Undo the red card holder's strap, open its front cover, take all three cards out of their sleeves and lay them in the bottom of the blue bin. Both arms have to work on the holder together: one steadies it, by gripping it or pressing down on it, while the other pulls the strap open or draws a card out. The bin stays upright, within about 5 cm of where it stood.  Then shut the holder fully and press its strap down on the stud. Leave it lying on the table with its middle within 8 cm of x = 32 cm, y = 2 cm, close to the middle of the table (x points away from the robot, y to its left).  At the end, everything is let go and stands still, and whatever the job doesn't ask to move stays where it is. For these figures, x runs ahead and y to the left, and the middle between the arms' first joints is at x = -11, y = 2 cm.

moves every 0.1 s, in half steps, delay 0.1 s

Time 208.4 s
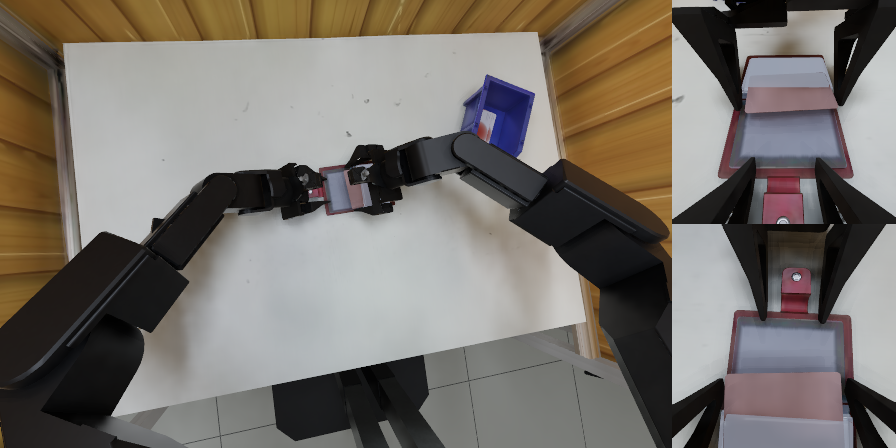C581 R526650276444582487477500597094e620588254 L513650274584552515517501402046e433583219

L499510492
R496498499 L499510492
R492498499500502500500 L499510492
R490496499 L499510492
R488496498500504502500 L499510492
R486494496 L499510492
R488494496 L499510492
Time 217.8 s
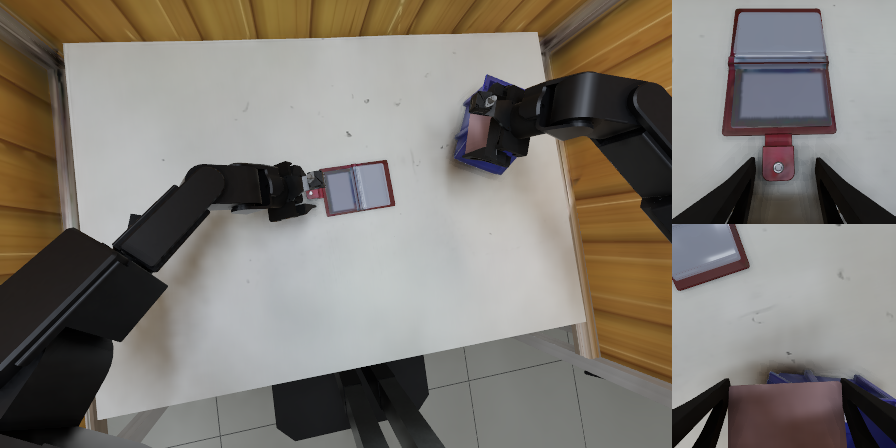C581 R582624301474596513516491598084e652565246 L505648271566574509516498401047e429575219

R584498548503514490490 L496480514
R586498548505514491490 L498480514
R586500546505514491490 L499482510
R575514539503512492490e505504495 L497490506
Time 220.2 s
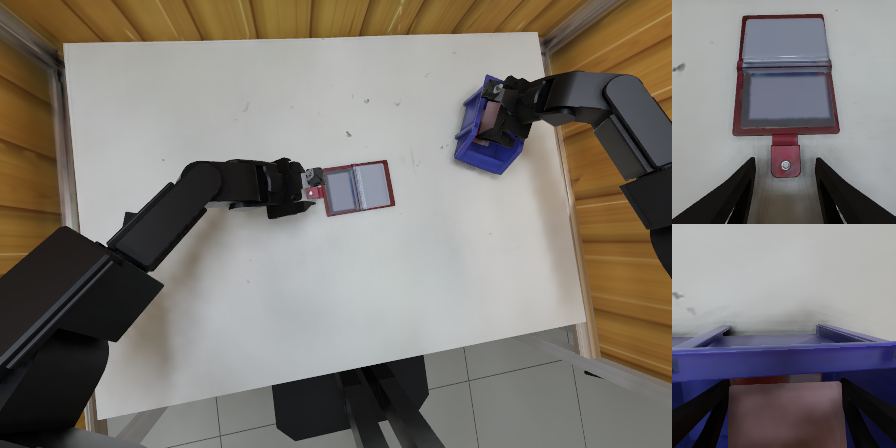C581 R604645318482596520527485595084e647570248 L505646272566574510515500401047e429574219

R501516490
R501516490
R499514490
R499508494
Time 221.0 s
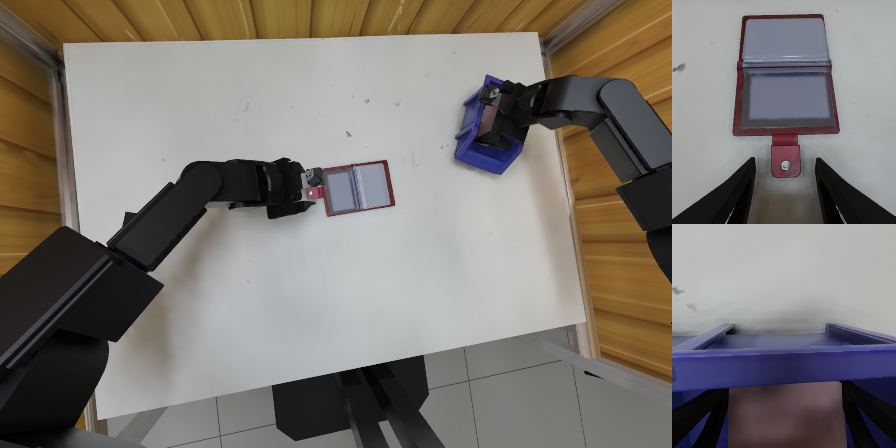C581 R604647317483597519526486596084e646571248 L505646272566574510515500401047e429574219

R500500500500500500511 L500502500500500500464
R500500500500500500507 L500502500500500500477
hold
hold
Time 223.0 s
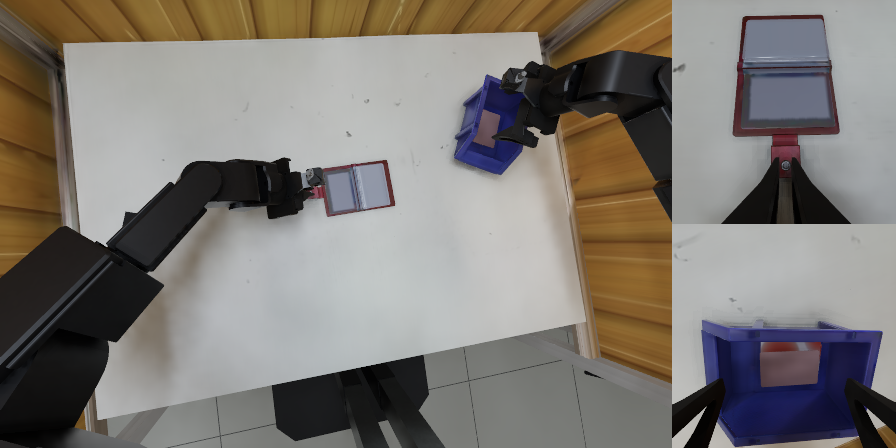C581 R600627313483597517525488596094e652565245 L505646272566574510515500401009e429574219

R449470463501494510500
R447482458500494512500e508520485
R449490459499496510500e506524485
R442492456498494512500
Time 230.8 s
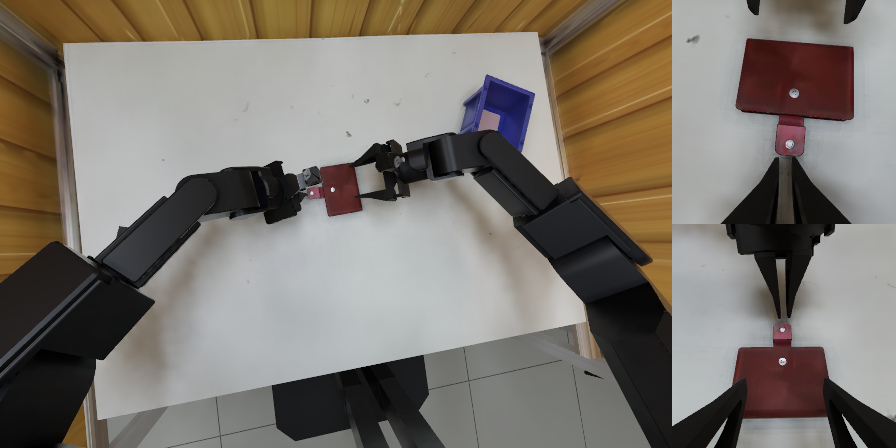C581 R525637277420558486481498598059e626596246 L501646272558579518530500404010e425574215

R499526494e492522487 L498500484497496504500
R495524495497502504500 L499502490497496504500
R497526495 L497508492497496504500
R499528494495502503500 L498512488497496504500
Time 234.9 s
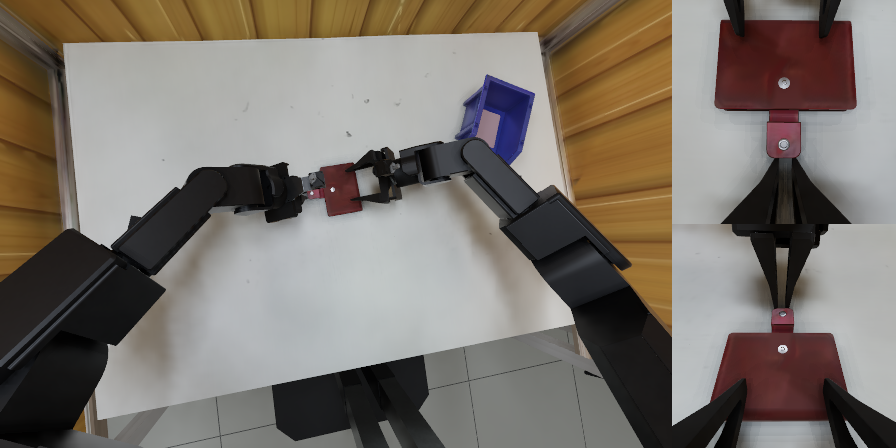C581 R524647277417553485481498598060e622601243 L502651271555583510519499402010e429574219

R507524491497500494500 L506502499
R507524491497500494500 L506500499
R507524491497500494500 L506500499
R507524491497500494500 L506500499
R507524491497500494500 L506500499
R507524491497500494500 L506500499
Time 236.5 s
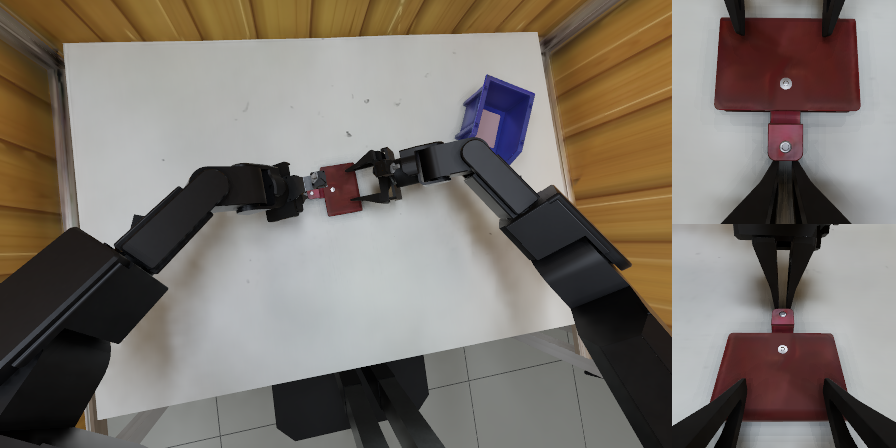C581 R524647277417553485480498598060e622601243 L502652271554584510520499402010e429574220

R507524491497500494500 L510468503
R507524491497500494500 L514468504505502495500
R507524491497500494500 L518468502505502491500
R507524491497500494500 L527466506506502487500
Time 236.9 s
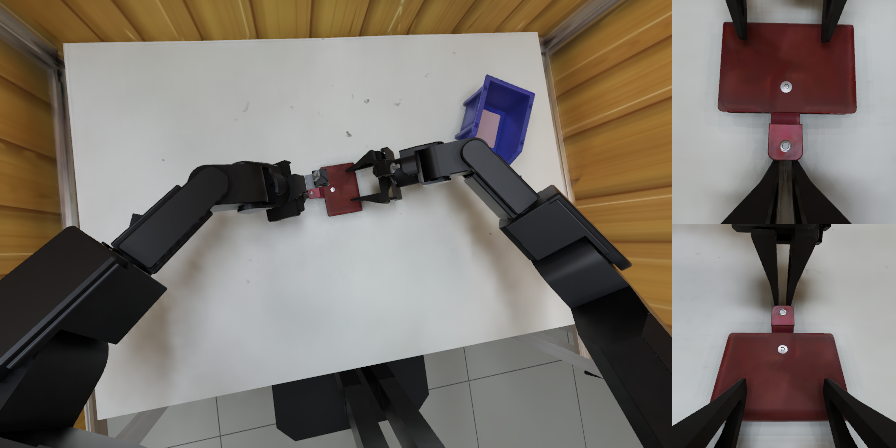C581 R524647277417553485480498598060e622601243 L502650272553584510521499402010e429574220

R507524491497500494500 L537462507506504483500
R507524491497500494500 L547462509504504484500
R507524491497500494500 L552468505503504492500
R507524491497500494500 L541480508
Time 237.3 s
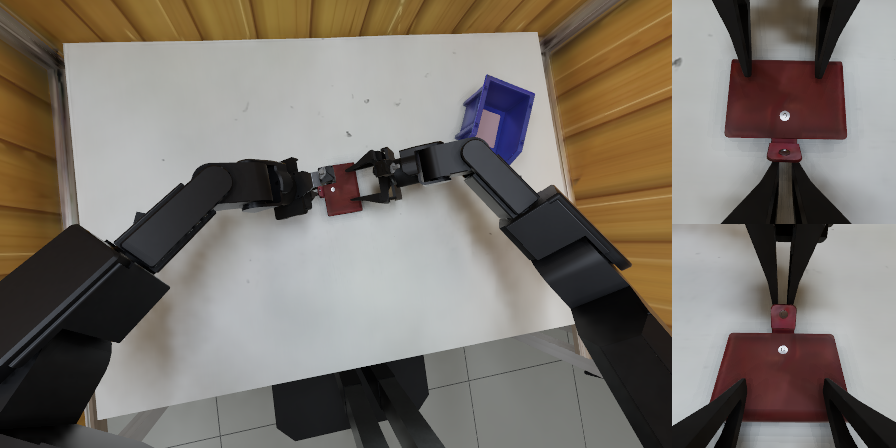C581 R524647277417553485480498598060e622601243 L510646273559580511519499402010e430574221

R507524491497500494500 L531484508
R507524491497500494500 L533490511
R507524491497500494500 L535496509
R507524491497500494500 L522496505
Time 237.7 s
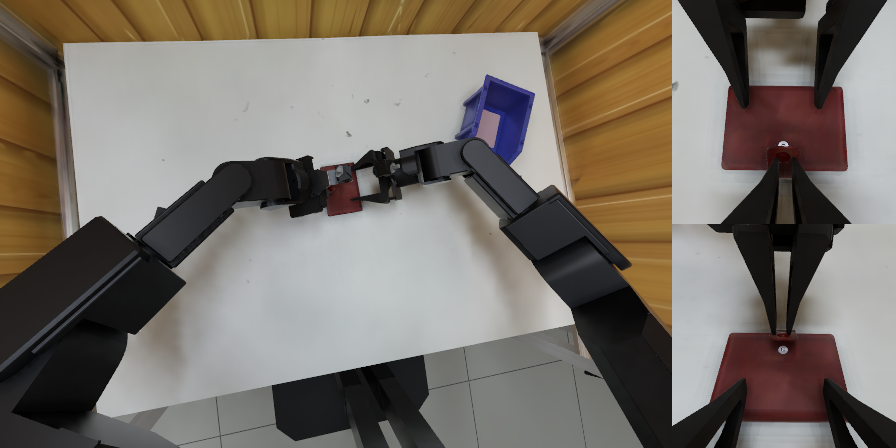C581 R524647277417553485480498598060e622601243 L515645274559580511519500402010e433576223

R507524491497500494500 L499506504
R507524491497500494500 L488516502
R507524491497500494500 L483514504
R507524491497500494500 L483518504
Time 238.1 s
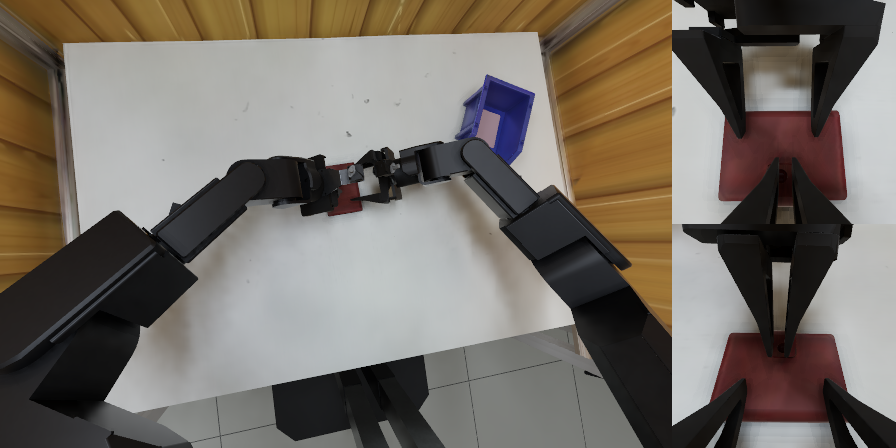C581 R524647277417553485480498598060e622601243 L519645275561578512518501402010e436577225

R507524491497500494500 L486520500
R507524491497500494500 L484522498e498516488
R507524491497500494500 L482524496e496518487
R507524491497500494500 L482528496
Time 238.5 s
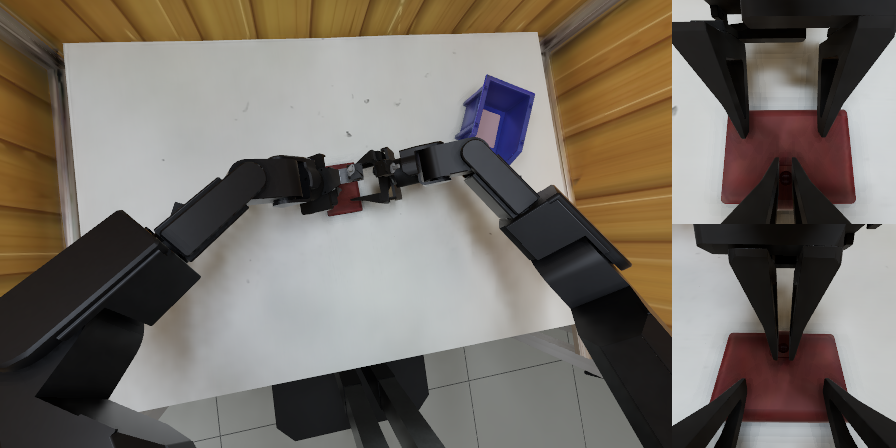C581 R524647277417553485480498598060e622601243 L519646275562578512518501402010e436578225

R507524491497500494500 L484528496
R507524491497500494500 L485526494495496503500
R507524491497500494500 L483526494495496503500
R507524491497500494500 L485526494495496503500
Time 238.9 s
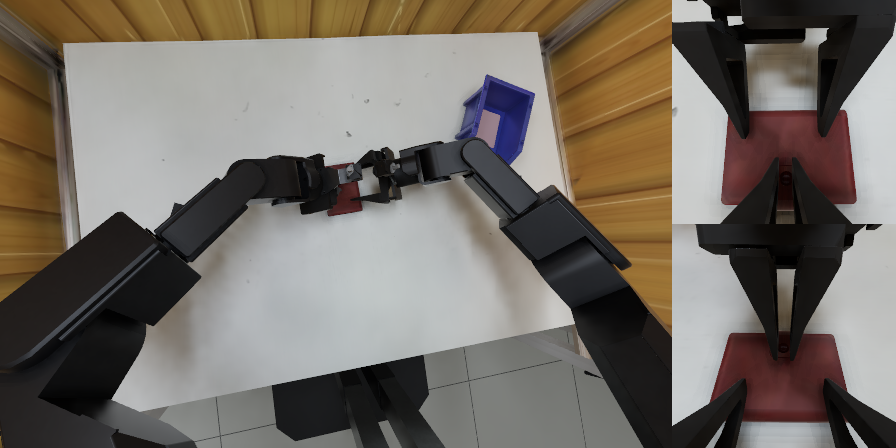C581 R524647277417553485480498598060e622601243 L519646275562577512517502401010e436578225

R507524491497500494500 L483526494495496503500
R507524491497500494500 L485526494495496503500
R507524491497500494500 L483526494495494503500
R507524491497500494500 L485526494495494503500
R507524491497500494500 L485526494495496503500
R505496495497500494500 L489504494495496503500
R505468497497500494500 L492482497495496503500
R524444503 L486460496
R539424509 L478442497
R568436522 L455444502
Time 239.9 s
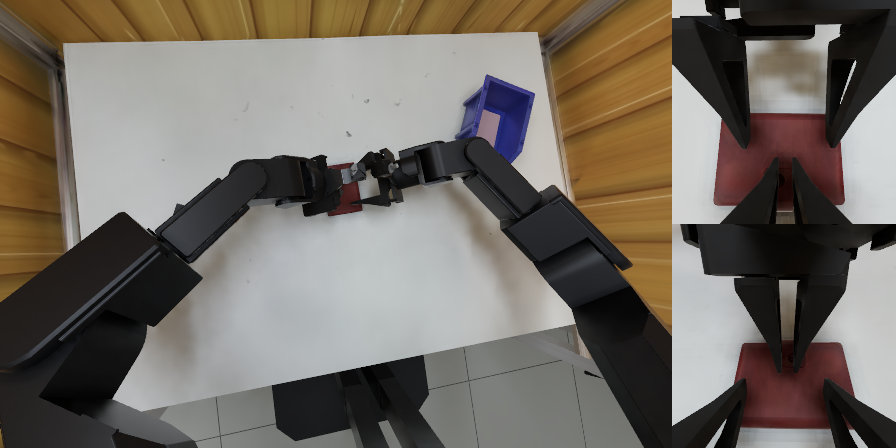C581 R526641274419555481479503598060e625599243 L520643273561578509518497402010e435577224

R571448528506502499500 L439456506506496503500
R558458518 L439472500502494502500
R541466512 L456478496
R525474512 L462476501
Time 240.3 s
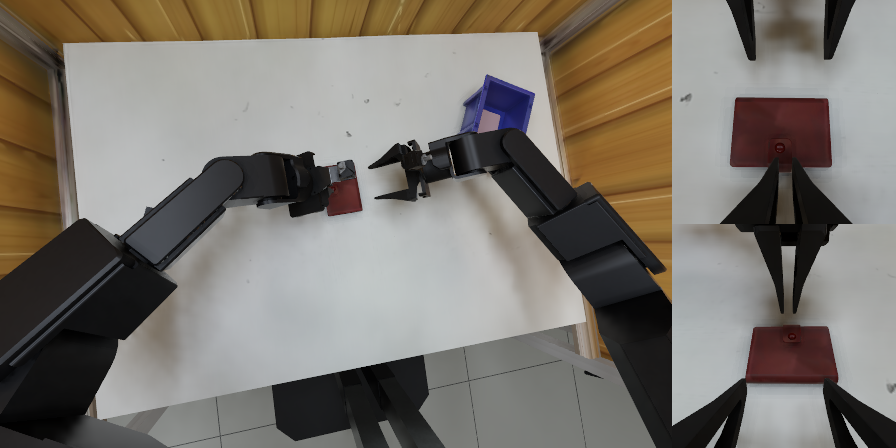C581 R535635276419556482480502598060e632596243 L513638273561579510519499402010e430573221

R514480512 L460476500
R509484511 L457478502
R509484509 L461480503
R509486511 L467480504
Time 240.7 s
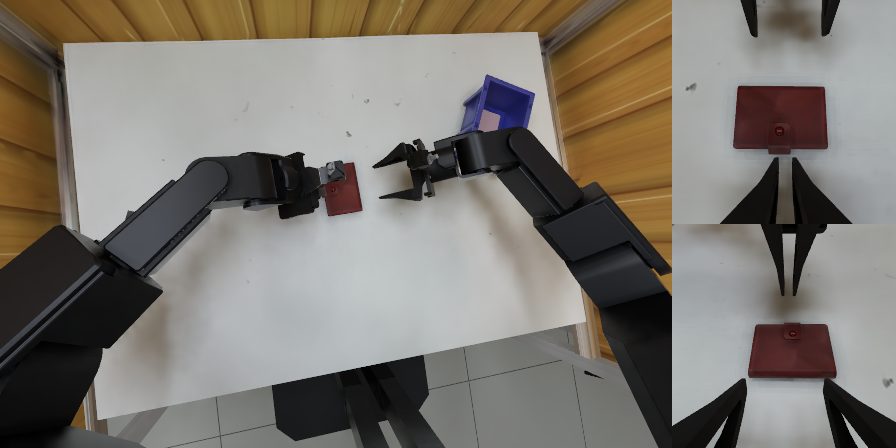C581 R536634276419556482480502598060e634595243 L509636272560579510519499402010e428572219

R509484511 L469480502
R509488509 L467480504e481494479
R507494505 L467480504
L473486502
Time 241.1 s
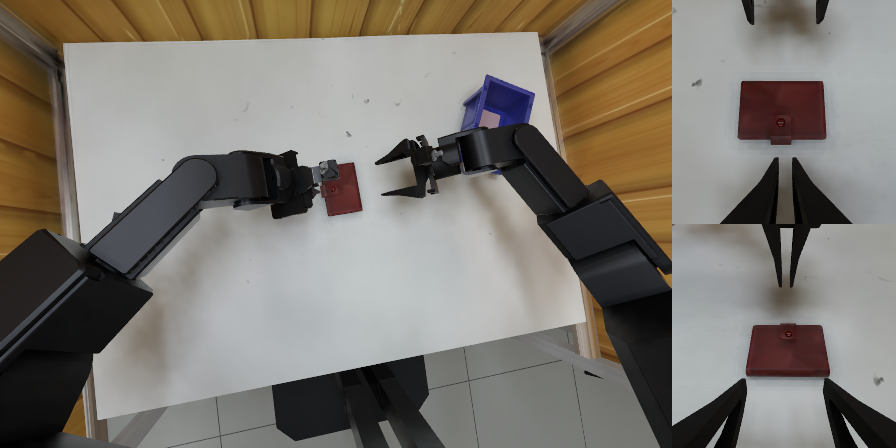C581 R537633278419556483480501598060e634594243 L507634272561579511518500402010e426570218

L478498495
L480498495
L482498496
L482498496
L482498496
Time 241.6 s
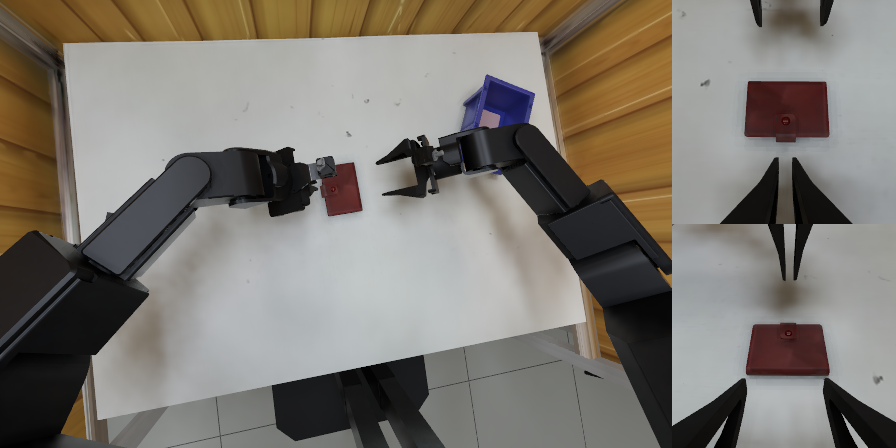C581 R537632278419556483480501598060e635594243 L506633273561579512519500402010e425570217

L486500496
L492500497
hold
hold
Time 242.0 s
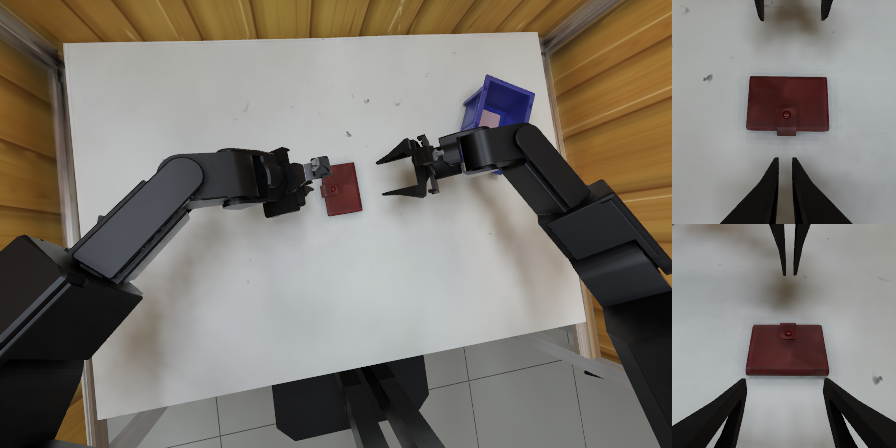C581 R537632278419556483480501598060e635594243 L504632272561579512520500402010e424570216

hold
hold
hold
hold
L500500500500500500540
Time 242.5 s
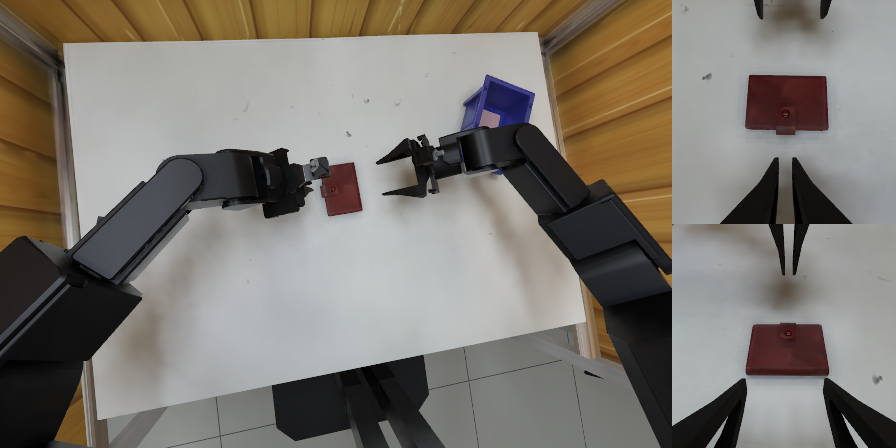C581 R537632278419556483480501598060e635594243 L503633272560579512520500402010e424570216

L500500500500500500540
L500500500500500500536
L500500500500500500517
L500500500500500500507
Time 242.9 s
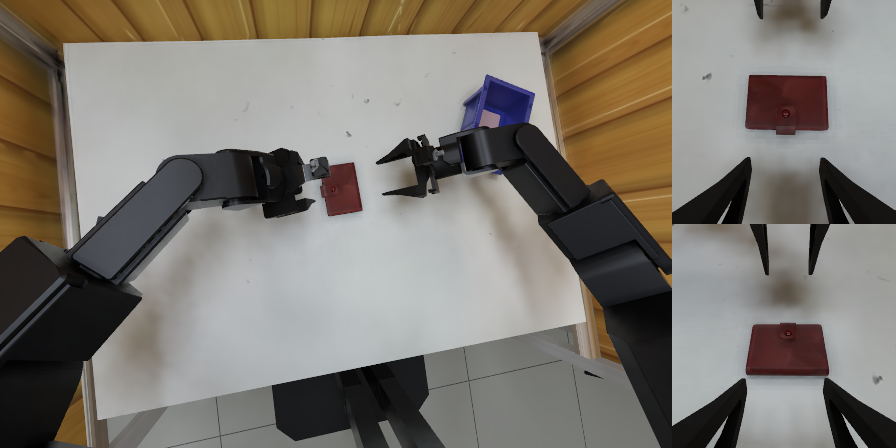C581 R537632278419556483480501598060e635594243 L503633272560579512520500402059e424570216

hold
hold
hold
hold
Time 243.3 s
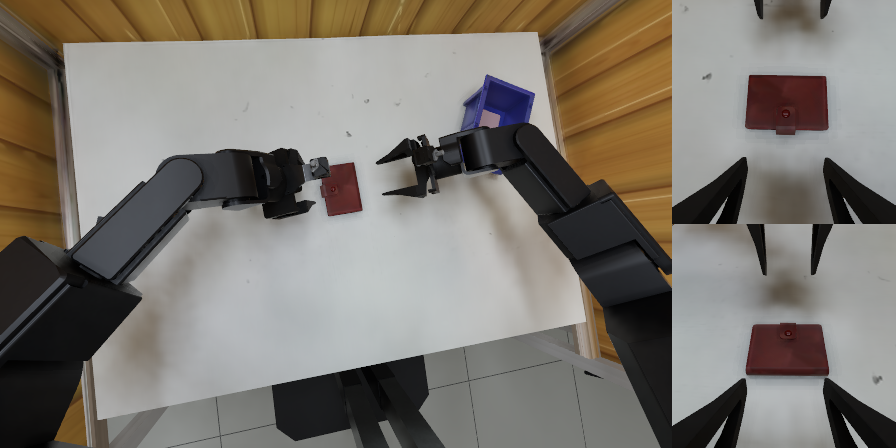C581 R537632278419556483480501598060e635594243 L503633272560579512520500402060e424570216

hold
hold
hold
hold
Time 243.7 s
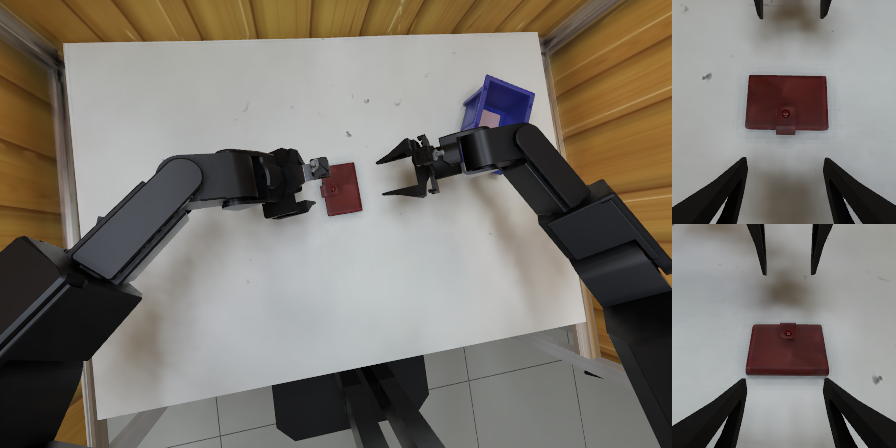C581 R537632278419556483480501598060e635594243 L503633272560579512520500402060e424570216

hold
hold
hold
hold
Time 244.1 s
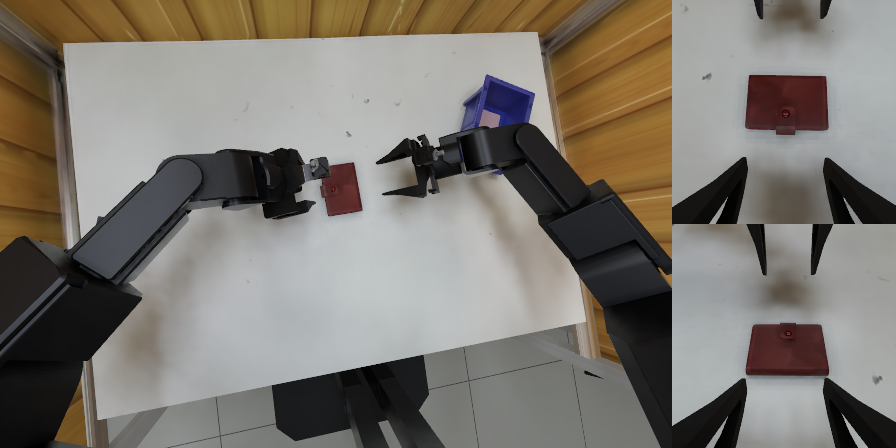C581 R537632278419556483480501598060e635594243 L503633272560579512520500402060e424570216

done
